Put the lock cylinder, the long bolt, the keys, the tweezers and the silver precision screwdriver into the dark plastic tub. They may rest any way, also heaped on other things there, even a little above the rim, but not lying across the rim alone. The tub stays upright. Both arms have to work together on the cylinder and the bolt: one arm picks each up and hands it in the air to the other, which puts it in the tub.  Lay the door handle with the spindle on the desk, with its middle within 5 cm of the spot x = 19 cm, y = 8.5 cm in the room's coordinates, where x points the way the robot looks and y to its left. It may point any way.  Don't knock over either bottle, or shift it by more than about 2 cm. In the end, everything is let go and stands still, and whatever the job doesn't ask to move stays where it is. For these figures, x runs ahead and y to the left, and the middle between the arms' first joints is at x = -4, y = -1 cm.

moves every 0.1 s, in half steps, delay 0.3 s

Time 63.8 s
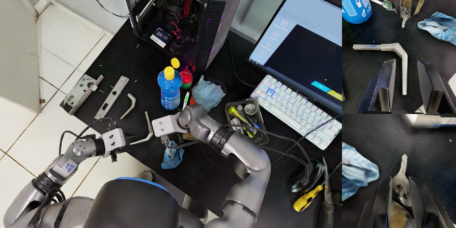C575 R493680279462592490474500597017e541627252 L467671272577559524529502404024e407635224

R576454501499548511490
R573454505501550510490
R575460506501552510490
R578464507501554510490
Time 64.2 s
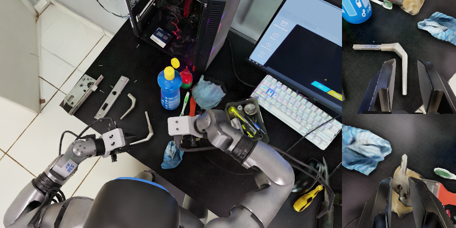C575 R505673276459591498498502600017e551623245 L467671272577559524529502404024e407635224

R579470511504556511490
R578474513505556511490
R578478515507558510490
R581482519509560508490e514498452
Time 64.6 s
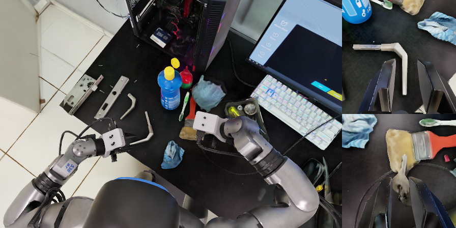C575 R521669276457590510532504595017e559619234 L467671272577559524529502404024e407635224

R581488517509560508490e510504457
R583490518508560506490
R582486522510558505490
R576488520510554505490
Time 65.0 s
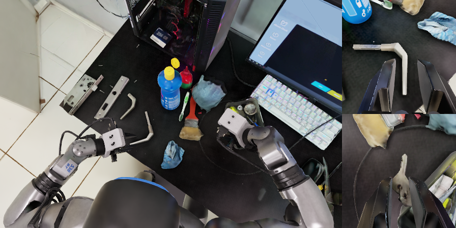C575 R536669275461588525564506577017e563618224 L467671272577559524529502404024e407635224

R562502516508546504490
R551510516508538504490
R532524515507524502490
R519534513507514502490
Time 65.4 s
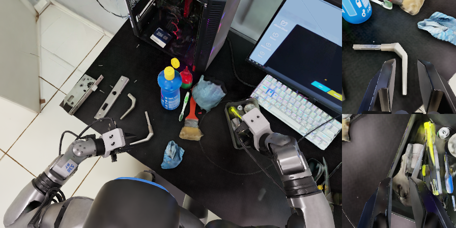C575 R549671276470587539586506551017e563619219 L467671272577559524529502404024e407635224

R509526514506504500490
R509518510
R507506508
R503496510
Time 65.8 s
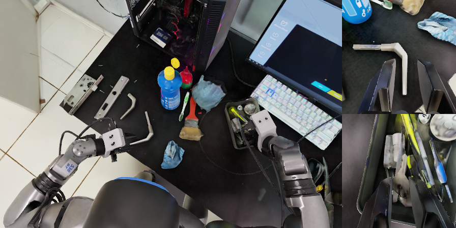C575 R554676277474586543592508539017e563622218 L467671272577559524529502404024e407635224

R503492510504500501514
R500492508504500501514
R500492508504500499511
R500490508
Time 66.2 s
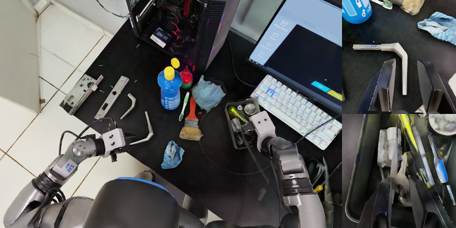C575 R555679277475587544592507538018e562624218 L467671272577559524529502404024e407635224

R500492508
R502492506
R503494503
hold
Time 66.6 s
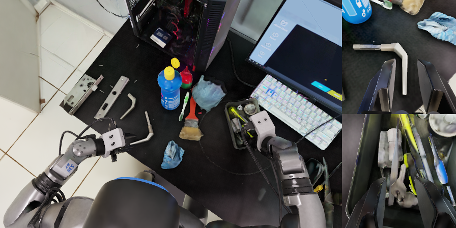C575 R555679278475586544592507538029e562624218 L467671272577559524529502404024e407635224

hold
hold
hold
R499488498
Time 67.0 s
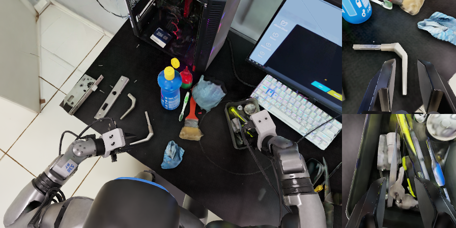C575 R555678278475586545592506538030e563624218 L467671272577559524529502404024e407635224

R501474497
R505444494
R505422494
R512420498
R520432502
R520456504
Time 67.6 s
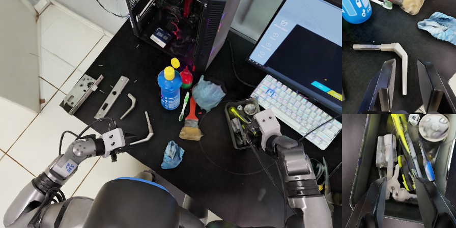C575 R557672278478586545592504538030e563620217 L467671272577559524529502404024e407635224

R521474502
R516494497
R512500498
R506502498
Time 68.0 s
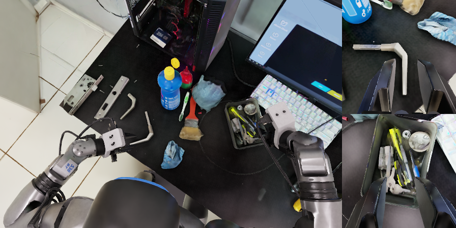C575 R559660279475585546592506539030e564613217 L467671272577559524529502404024e407635224

R504500501
hold
R504500501
hold
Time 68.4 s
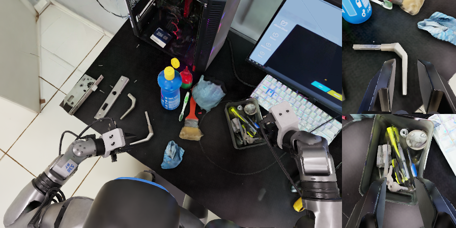C575 R561659278475586545592506539030e564613218 L467671272577559524529502404024e407635224

hold
hold
hold
hold
hold
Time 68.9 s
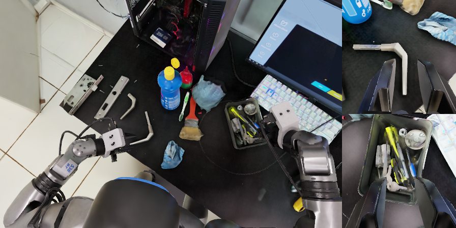C575 R561659278476586545592506538030e564613218 L467671272577559524529502404024e407635224

hold
hold
hold
hold
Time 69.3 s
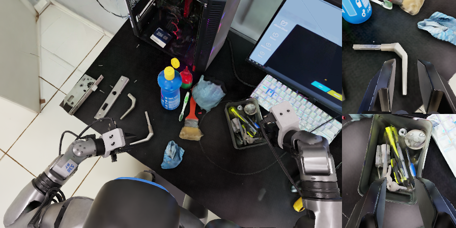C575 R561659278476586545592506538030e564613218 L467671272577559524529502404024e407635224

hold
hold
hold
hold
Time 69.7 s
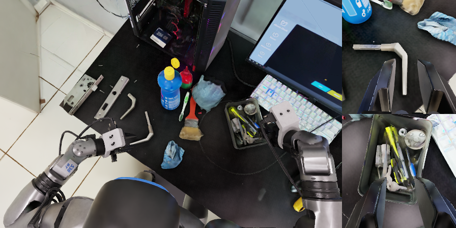C575 R561659278476586545592506538030e564613218 L467671272577559524529502404024e407635224

hold
hold
hold
hold
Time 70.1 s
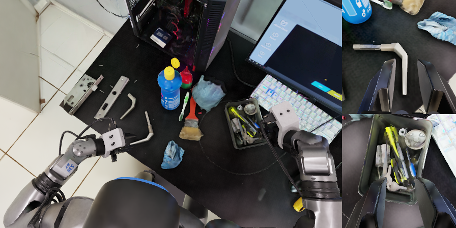C575 R561659278476586545592506538030e564613218 L467671272577559524529502404024e407635224

done
